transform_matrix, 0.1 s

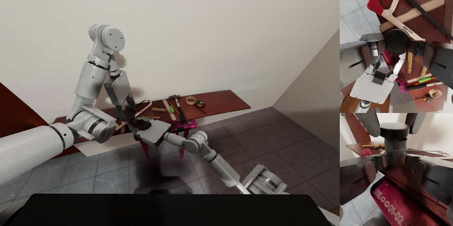R 560 251 39, 55 79 -28, 81 -58 -3, 63. L 565 263 107, 1 -1 -100, 99 -13 1, 69. Base. Camera 59 0 633, 71 0 -70, 0 -100 0
right matrix: 0.183 0.812 0.554 0.560 0.208 -0.583 0.785 0.251 0.961 -0.029 -0.275 0.039; gripper: 0.063
left matrix: 0.130 0.992 0.008 0.565 0.992 -0.129 -0.005 0.263 -0.004 0.009 -1.000 0.107; gripper: 0.069
base: 0.000 0.000 0.000

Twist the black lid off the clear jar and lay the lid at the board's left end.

right matrix: 0.183 0.811 0.555 0.560 0.208 -0.584 0.785 0.251 0.961 -0.029 -0.276 0.039
left matrix: 0.130 0.991 0.012 0.566 0.991 -0.130 -0.005 0.263 -0.003 0.013 -1.000 0.109; gripper: 0.068
base: 0.000 0.000 0.001
